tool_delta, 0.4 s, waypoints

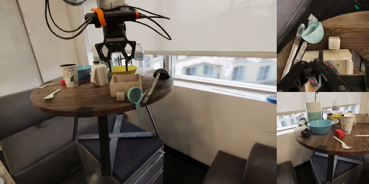R -77 107 512, 2 100 -1, -100 2 -1, 55. Camera 231, -2 36 93, 100 5 0

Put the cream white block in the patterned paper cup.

R493494496498499497499
